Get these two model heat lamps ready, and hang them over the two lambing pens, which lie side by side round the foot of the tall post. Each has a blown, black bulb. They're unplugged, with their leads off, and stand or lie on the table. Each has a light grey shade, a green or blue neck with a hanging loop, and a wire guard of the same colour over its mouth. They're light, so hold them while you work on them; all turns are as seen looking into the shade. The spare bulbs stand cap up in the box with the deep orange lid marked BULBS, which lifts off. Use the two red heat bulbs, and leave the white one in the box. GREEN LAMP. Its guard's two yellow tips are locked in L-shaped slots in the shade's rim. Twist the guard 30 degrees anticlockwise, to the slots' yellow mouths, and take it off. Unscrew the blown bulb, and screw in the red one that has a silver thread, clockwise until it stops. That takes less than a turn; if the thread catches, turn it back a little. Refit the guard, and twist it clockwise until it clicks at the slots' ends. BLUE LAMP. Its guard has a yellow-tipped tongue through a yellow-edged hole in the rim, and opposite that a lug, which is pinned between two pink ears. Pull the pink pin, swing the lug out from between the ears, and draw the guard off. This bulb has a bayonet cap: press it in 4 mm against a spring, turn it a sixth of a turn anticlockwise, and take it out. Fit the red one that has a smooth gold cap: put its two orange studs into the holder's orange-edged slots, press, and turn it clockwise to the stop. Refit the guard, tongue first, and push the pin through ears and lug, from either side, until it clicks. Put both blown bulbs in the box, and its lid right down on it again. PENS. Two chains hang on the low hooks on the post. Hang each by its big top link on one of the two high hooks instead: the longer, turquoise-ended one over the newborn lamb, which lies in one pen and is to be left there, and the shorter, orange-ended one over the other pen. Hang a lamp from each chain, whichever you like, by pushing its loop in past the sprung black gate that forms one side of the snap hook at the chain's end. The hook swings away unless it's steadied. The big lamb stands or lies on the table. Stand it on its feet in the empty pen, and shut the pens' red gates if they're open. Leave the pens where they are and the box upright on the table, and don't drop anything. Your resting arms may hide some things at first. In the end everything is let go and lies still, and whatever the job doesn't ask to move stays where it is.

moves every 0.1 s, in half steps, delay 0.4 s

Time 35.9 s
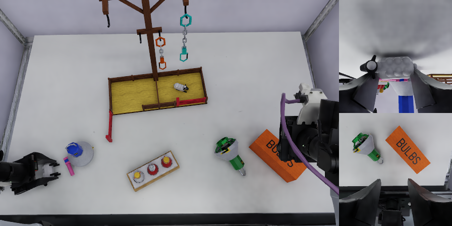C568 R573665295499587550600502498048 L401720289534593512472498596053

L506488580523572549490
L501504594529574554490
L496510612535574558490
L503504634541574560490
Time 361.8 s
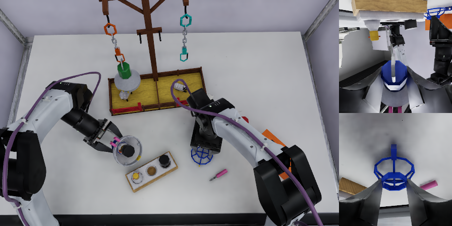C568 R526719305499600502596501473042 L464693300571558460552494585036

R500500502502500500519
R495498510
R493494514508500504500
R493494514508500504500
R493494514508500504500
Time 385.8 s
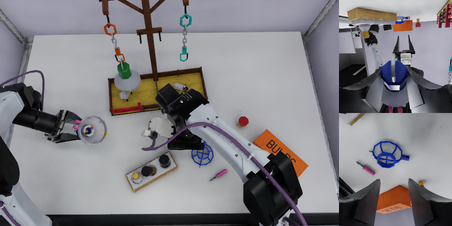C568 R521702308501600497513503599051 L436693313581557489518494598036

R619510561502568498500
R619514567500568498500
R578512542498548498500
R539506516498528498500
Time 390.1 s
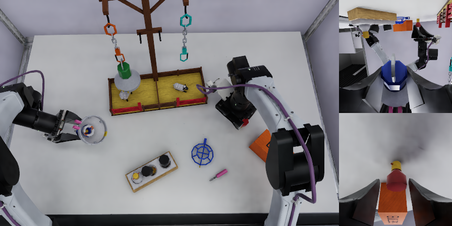C568 R558716328500600499574501568051 L436693313581557489518494598036

R500498500500500500460
R500498500500500500460
R500498500500500500460
R500498500500500500469
R500498500500500500469
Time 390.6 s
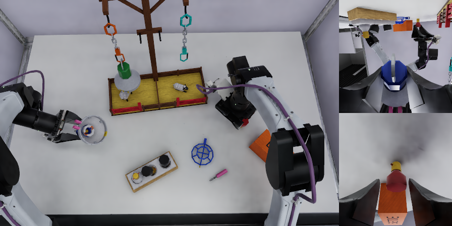C568 R558716328500600500574501568046 L436693313581557489518494598036

R500498500500500500469
hold
hold
hold
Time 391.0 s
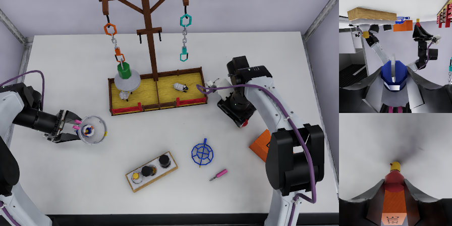C568 R558716328500600500574501568032 L436693313581557489518494598036

hold
R500472500 L529500488502510502490
R500444498 L555500475502520502490
R498426498 L572502466502528502490
R478414491508496500490 L582500456500532502490
R459412478514492501490 L576498456500532502490
R450414467518490501490 L568498460500528502490
R440414461524488503490 L568496460500528500490
R440424459526488505490 L566496460500528500490
R436436458526488505490 L568496460500528500490
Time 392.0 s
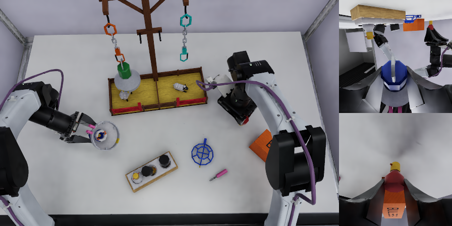C568 R556710328500600499573501568032 L448693309579557477532494595036

R455456478522492505490 L548496471500520500490
R453456483526494505490 L525496485500510500490
R451456485528494508490 L506496498
R437448477532492510490 L498496504
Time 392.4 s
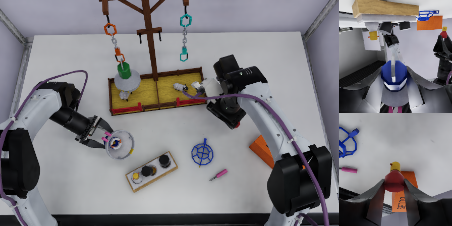C568 R546700321497600506567497574032 L459693303574557465546494588036

R449450487528492510490 L498496504
R449446489529492512490 L498496504
R449450489529494512490 L498496504
R439450479529492512490 L498496504
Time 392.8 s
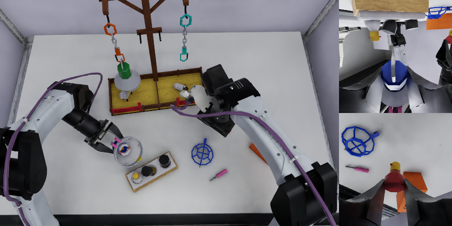C568 R537696315495599513562493578032 L464693299571557459553494585036

R449454485525494511490 L498496504
R447450489527494515490
R447450489527496517490
R435446482529492518490
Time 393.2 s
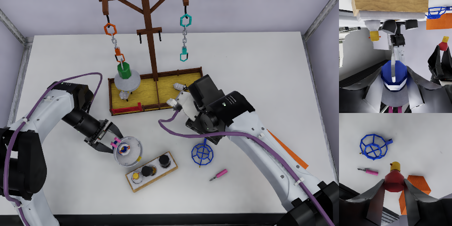C568 R528691310489597521557489581032 L464693299571557460553494585036

R445450487525494515490
R445448489525494519490
R446448491525496521490
R433442484527494523490
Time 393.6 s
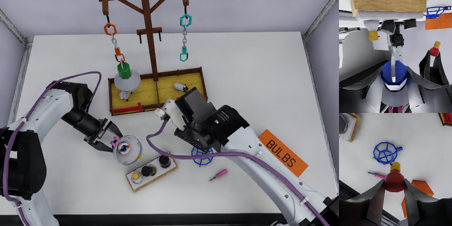C568 R519686305483595527552485584032 L464693300572557460552493585036

R445448489525494521490
R441446489523494523490
R440442491523496525490
R427438484525492527490
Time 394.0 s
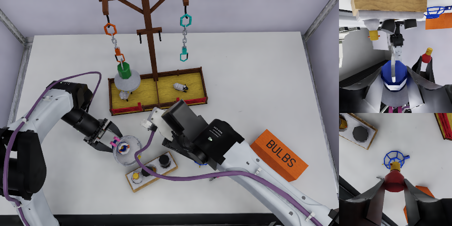C568 R510682300476592532548483586032 L464693300572557460552494585036

R438442491523494525490
R436434493522494529490
R434428494522496533490
R421420488524492537490
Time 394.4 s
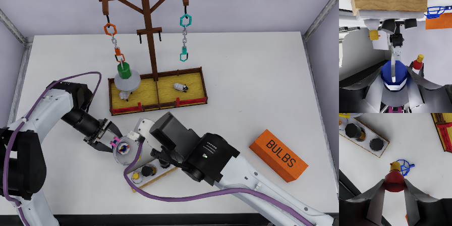C568 R501678295468588534543481588032 L464692300572557460552494585036

R432424492522494533490
R424432502522494535490
R419438512520496535490
R421442514520498535490
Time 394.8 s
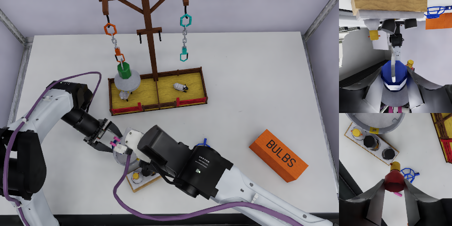C568 R493676289460585535539481590032 L464692300572557460552494585036

R428462526516500529490
R440478541513504523490
R447492549511506519490
R458488542511506517490
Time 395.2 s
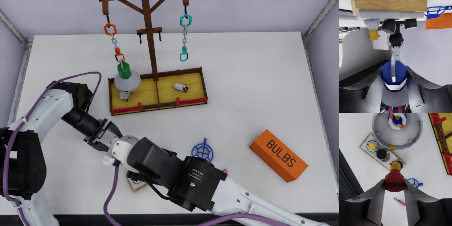C568 R484672285451579536535480592032 L464692300572557460552494585036

R460480538511504517490
R464478536511504517490
R466482536511504517490
R466484536509504515490
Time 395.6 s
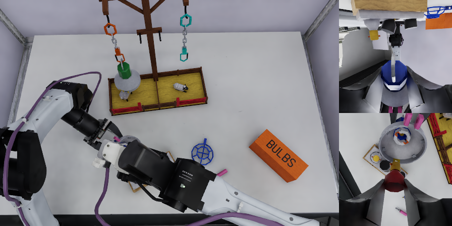C568 R478674286447577536534480592032 L464692300572557460552494585036

R468482536509504515490
R470484536509504515490
R470482536509504515490
R472476535511504517490
